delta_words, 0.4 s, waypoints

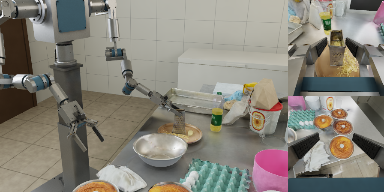R -199 597 1031, 60 67 -44, -59 -1 -81, 93. L 226 718 1660, 84 53 -10, -12 0 -99, 57. Base. Camera 862, 0 34 94, 100 0 0

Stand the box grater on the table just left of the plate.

R right 0 L right 0 tipaway 0 close 25 B500500500
